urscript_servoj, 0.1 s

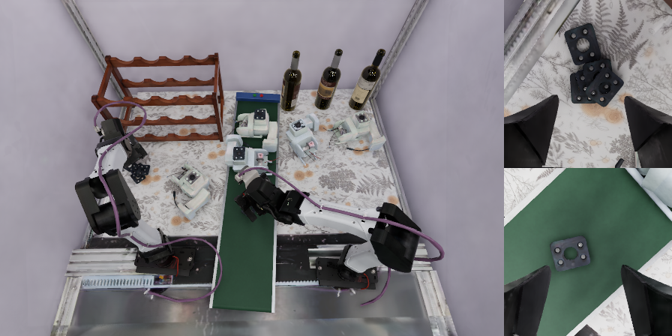R joints 64 84 52 -17 14 10, 191 11 107, 50 48 -72, 74 -67 7, 79. L joints 26 92 61 -27 -11 -16, 322 490 91, 39 40 -83, 71 -71 -1, 75. Camera -166 -5 987, 48 4 -88, 7 -100 0
servoj([1.1138, 1.4691, 0.9153, -0.2890, 0.2415, 0.1681]) # right
rq_move(26) # right
servoj([0.4535, 1.6016, 1.0658, -0.4749, -0.1947, -0.2799]) # left
rq_move(38) # left

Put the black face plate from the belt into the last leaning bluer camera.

servoj([1.0868, 1.3462, 0.7527, -0.1565, 0.0087, 0.0234]) # right
rq_move(28) # right
